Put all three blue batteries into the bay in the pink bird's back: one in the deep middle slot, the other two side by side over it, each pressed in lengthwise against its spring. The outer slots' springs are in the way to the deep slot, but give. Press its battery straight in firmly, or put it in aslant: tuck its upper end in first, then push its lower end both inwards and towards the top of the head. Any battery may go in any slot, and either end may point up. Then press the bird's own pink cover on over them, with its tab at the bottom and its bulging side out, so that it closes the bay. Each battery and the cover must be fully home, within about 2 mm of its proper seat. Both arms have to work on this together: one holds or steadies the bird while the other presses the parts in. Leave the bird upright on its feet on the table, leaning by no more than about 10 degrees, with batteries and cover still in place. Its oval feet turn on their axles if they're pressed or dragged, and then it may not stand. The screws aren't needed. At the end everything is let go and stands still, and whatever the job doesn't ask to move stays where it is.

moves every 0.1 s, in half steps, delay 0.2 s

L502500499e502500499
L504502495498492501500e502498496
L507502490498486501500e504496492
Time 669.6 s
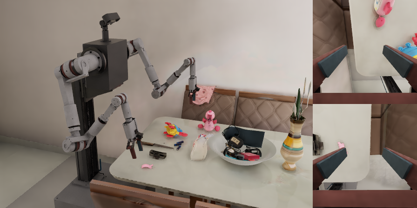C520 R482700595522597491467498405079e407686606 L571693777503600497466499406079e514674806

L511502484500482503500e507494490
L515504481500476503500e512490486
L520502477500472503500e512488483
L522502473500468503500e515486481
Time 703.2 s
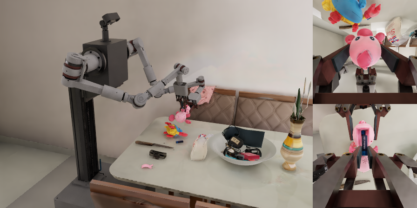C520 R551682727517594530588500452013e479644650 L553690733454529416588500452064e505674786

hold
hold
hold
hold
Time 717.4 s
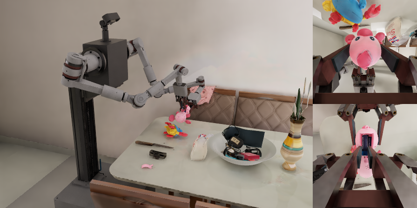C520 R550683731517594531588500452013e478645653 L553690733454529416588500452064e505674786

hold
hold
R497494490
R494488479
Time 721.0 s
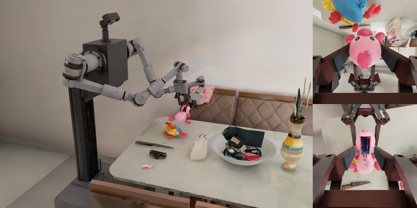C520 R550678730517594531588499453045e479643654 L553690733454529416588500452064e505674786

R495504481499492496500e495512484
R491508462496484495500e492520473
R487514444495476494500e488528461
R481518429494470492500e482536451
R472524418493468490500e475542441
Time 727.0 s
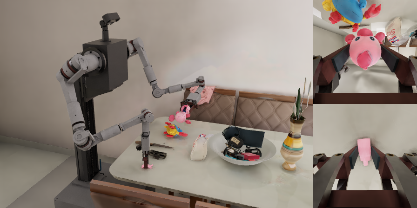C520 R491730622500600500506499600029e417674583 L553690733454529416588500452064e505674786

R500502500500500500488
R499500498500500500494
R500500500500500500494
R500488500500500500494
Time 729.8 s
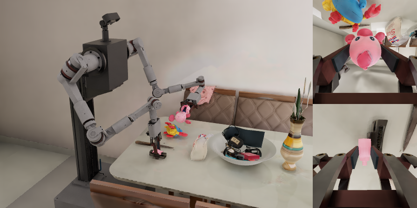C520 R508715641511599509546487588027e434672591 L553690733454529416588500452064e505674786

R557450587520546497500e549502568
R553446593522546499500e550500572
R548442596526546501500e546498573
R543442593525546503500e541494574
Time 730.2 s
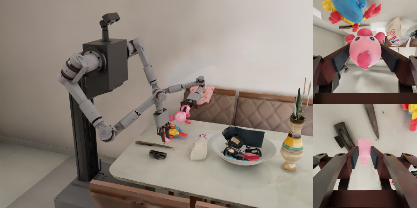C520 R521704659519597518573474563027e444673605 L553690733454529416588500452064e505674786

R538442589524544505500e539492574
R534442590524540505500e535490572
R528446582523538507500e531488567
R521448577523534507500e526488563
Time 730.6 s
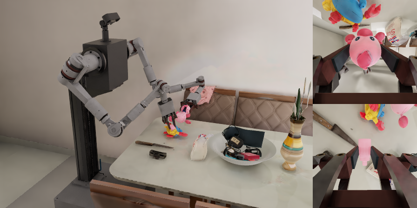C520 R530692678524593528591468528027e453672620 L553690733454529416588500452064e505674786

R517452572520530507500e521488557
R513458563519526508500e519488551
R510464553516522508500e516488543
R506472541512518506500e511490534
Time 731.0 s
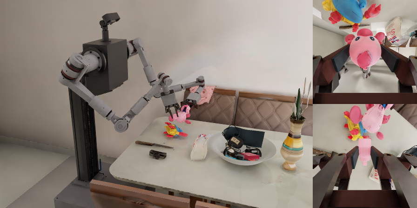C520 R534682694527589536596472498027e458669633 L553690733454529416588500452064e505674786

R505478529508512504500e507492525
R502488516505506504500e505494516
R500496507e502498506
hold
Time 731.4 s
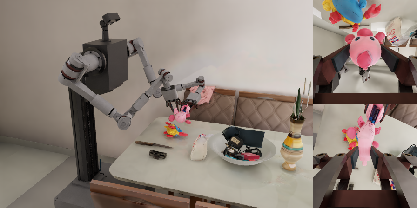C520 R536676701528587540596477484027e460668640 L553690733454529416588500452064e505674786

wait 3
R511500514504506502500e503496508
R533498550514520509500e512488529
R551500587522532516500e519478551
R556504606523536520500e520472563
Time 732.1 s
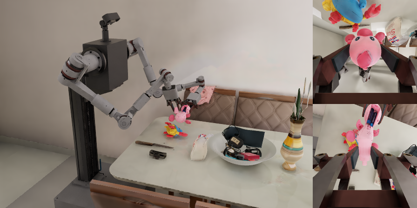C520 R538676705528587542595480477027e461667642 L553690733454529416588500452064e505674786

R547506600522530519500e517474558
R526504571515520513500e509482538
R508502527505506506500e504492515
R501500504
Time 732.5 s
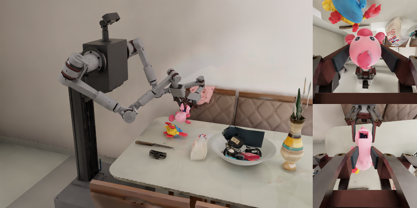C520 R549677725527583549588499453027e464662653 L553690733454529416588500452064e505674786

hold
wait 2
R503506508e498500504
R509518518e499500508
R510520520e499500508
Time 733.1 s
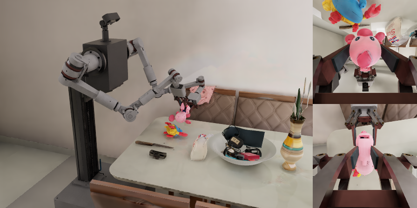C520 R550677727527583549587501451027e465661655 L553690733454529416588500452064e505674786

R504510509e499500506
hold
hold
hold
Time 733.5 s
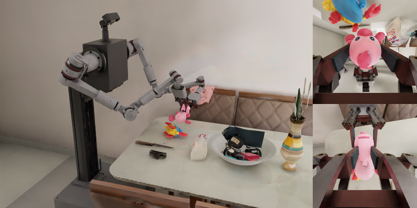C520 R551680729527583549587501451027e465661656 L553690733454529416588500452064e505674786

hold
R502504506e498502504
R506516518499498498500e497500510
R506518521e496500508
R503508510e498502504
hold
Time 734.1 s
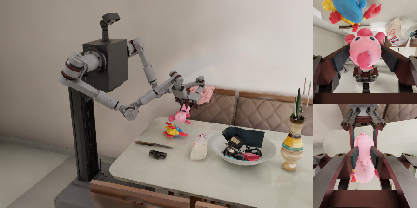C520 R552681732527583549588500452027e465661657 L553690733454529416588500452064e505674786

hold
hold
hold
R500502500500500500514
R498502501502500499510
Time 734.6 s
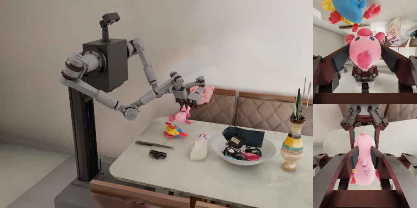C520 R552682732527583549588500452027e465660658 L553690733454529416588500452064e505674786

R500500500500500500507
Re516494468
R496488495e518492458
R497482482
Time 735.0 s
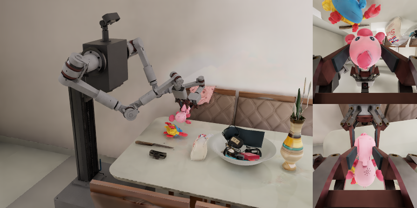C520 R552682733527582550588500452037e465660657 L553690733454529416588500452064e505674786

R494478489
R496486498
R498496501e505498481
Re505498481
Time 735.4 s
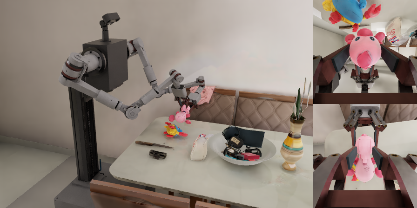C520 R551679731527583549588499453037e467659653 L553690733454529416588500452064e505674786

hold
hold
hold
hold
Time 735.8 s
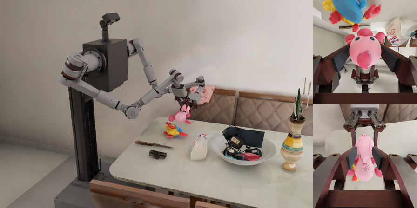C520 R551679731527583549588499453037e468659651 L553690733454529416588500452064e505674786

hold
hold
hold
R499502498500500500463
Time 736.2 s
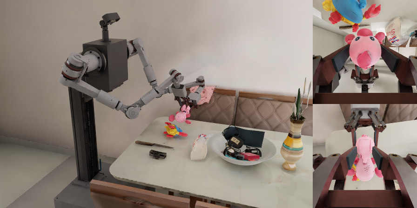C520 R551679731527583549588500453037e468659651 L553690733454529416588500452064e505674786

R496504495500500500463
R500508503500500500476
R504514509e505498486
R504512509e507496482
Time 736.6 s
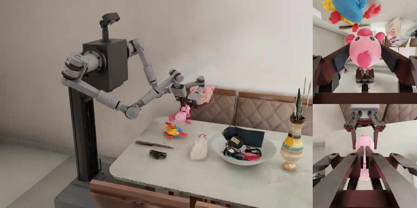C520 R551679731527583549588499452002e468659650 L553690733454529416588500452064e505674786

R504510505
R502510506
R503510508
R502506503
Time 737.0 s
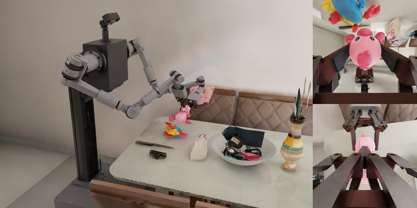C520 R552681732527583549588499452000e469658649 L553690733454529416588500452064e505674786

Re503498488
R498490497e508494484
R496478491
R497480492
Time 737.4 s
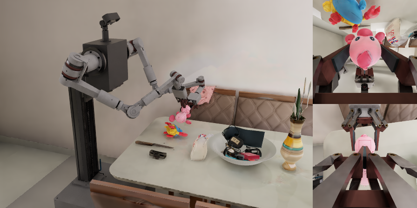C520 R552681733527583549588500452000e469658648 L553691733455529416588500453064e505674786

R497480492502500499540
R496476491502500499540
R497474490500500500535
R497478492500500500516e512486486
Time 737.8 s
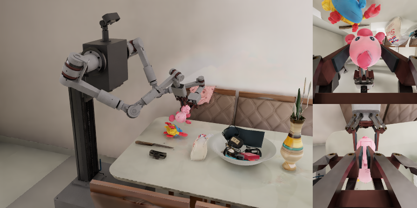C520 R551677732527583549588499453018e471657647 L553690733454529416588500452064e505674786

R499488498e509492488
hold
hold
hold
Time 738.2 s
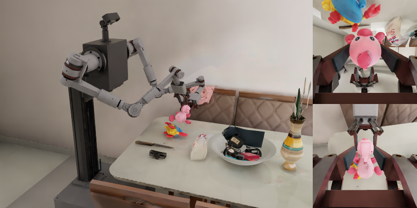C520 R551673731527582550588500453043e472655645 L553690733454529416588500452064e506674786

L510502497509502498490e514492502
L535504493535508496490e550468502
L572500498564510491490e590438502
L608488516581506481490e610414506
L626472540585498473490e609402507
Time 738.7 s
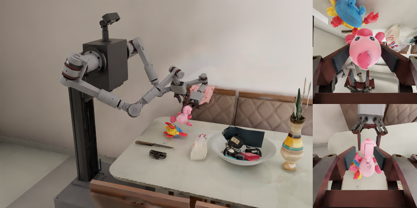C520 R551673731527582550588500453043e472655645 L558692732452545425586509450064e512669786

L619458550573492470490e588410506
L581464536546492478490e554440504
L532482516518496491490e521474501
L505496504
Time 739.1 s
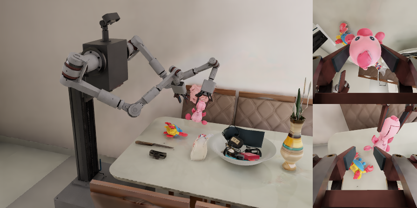C520 R551673731527582550588500453043e472655645 L582686740466586461590518461064e531652787

hold
hold
hold
L508512501508498497490e500500500
